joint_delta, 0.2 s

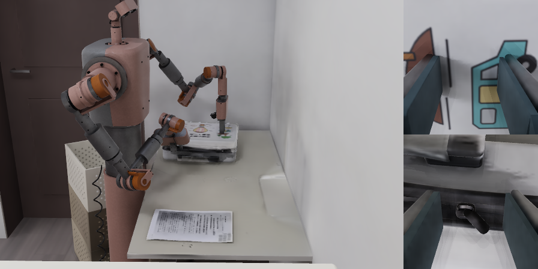R joints 117 -104 -146 -90 31 74 152, 196 207 84, 7 70 -71, -100 0 -10, 32. L joints -119 -58 136 -124 -47 115 120, 395 359 124, 1 -1 -100, 3 100 -1, 30. Camera 518 -1776 879, -10 93 -34, 99 10 0

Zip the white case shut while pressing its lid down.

R501500499500500500500499 L500500500500500500500499
